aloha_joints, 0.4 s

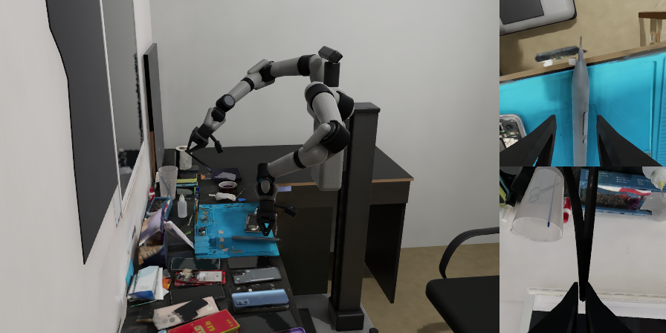R joints -74 43 -79 -98 -68 -16 -49, 546 -115 252, 65 -6 -76, 2 100 -6, 6. L joints -28 74 -59 -119 -83 -49 -39, 267 238 41, 0 1 -100, 22 98 1, 34. Camera 499 1796 872, -10 -93 -34, -99 11 0
[-0.496, 1.289, -1.036, -2.079, -1.445, -0.854, -0.686, 0.37, -1.283, 0.746, -1.373, -1.712, -1.183, -0.281, -0.861, 0.06]

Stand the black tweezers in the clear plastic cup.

[-0.496, 1.289, -1.036, -2.079, -1.445, -0.854, -0.686, 0.39, -1.195, 0.752, -1.335, -1.549, -1.476, 0.038, -0.747, 0.01]
